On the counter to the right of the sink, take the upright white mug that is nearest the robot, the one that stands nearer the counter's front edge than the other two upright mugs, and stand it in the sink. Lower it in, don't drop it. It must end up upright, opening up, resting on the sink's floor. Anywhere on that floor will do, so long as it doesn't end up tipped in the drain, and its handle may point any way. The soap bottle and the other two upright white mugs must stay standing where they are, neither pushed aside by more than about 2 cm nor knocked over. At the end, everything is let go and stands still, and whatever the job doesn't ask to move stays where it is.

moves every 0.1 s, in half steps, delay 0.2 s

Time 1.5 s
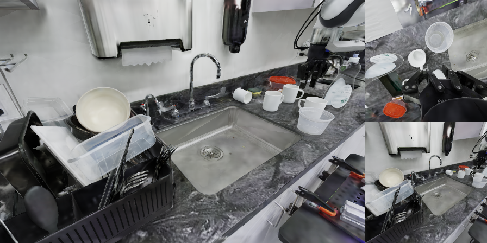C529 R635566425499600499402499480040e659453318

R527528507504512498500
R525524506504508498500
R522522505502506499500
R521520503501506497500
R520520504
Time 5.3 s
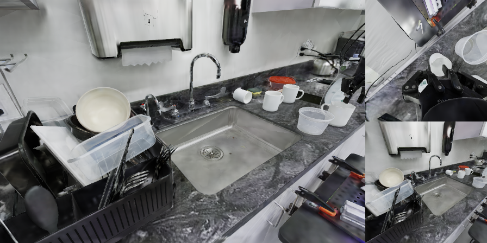C529 R675576409499600502401499516040e664455303

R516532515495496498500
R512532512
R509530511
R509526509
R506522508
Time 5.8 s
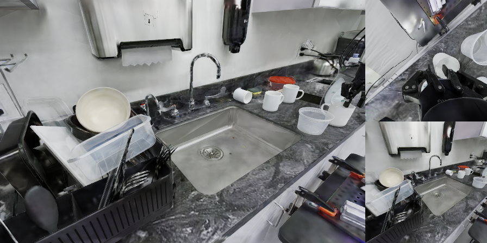C529 R677582410501600500401500516040e663454310

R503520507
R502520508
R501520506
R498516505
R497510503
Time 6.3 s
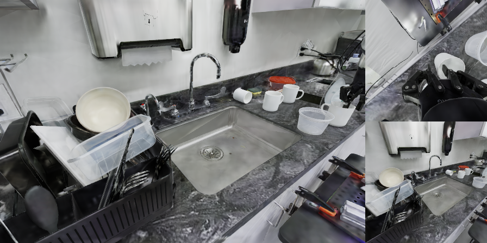C529 R678585410501600500401501516040e663453314

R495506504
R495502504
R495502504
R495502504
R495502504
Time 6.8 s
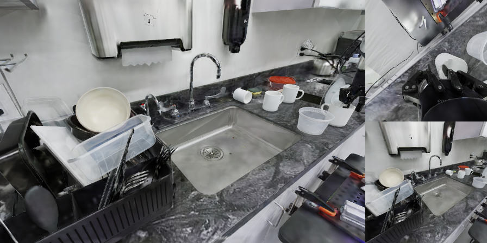C529 R679587410502600500401502516040e663453315

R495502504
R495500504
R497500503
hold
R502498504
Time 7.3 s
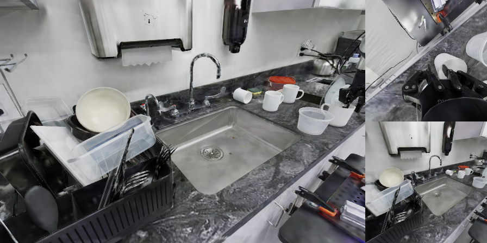C529 R678587410500600500401500514040e663453316

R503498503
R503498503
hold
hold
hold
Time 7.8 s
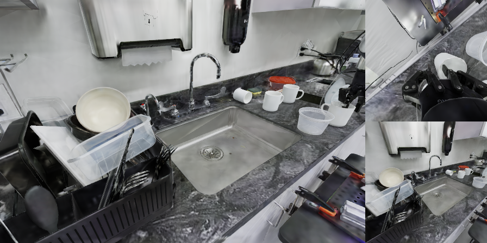C529 R678587411500600500401500514040e663453316

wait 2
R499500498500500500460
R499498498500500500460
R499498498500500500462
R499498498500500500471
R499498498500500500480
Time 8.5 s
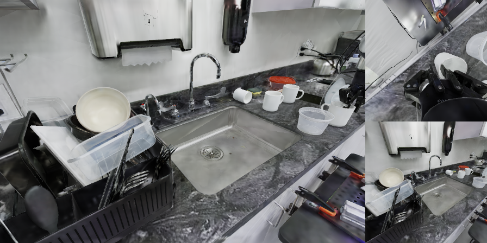C529 R678587411500600500401500514020e663453316

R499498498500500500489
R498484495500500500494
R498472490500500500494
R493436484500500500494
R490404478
